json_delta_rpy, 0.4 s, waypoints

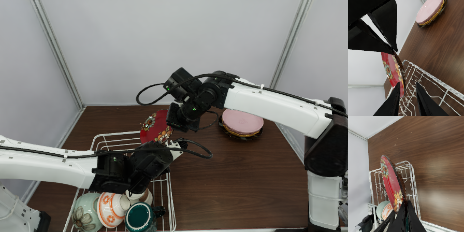R 280 8 242, 41 37 -83, -6 -90 -42, 5. L 222 56 203, 89 -24 -39, -46 -46 -76, 28. Camera -170 11 657, 77 0 -63, -1 -100 -1

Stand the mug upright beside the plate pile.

{"right": {"position": {"x": 98.6, "y": -108.2, "z": -33.1}, "rotation": {"roll": 8.0, "pitch": 6.9, "yaw": -13.5}, "grip": 0.00}, "left": {"position": {"x": -65.2, "y": 42.8, "z": -13.9}, "rotation": {"roll": -9.3, "pitch": 22.5, "yaw": 12.5}, "grip": 1.00}}
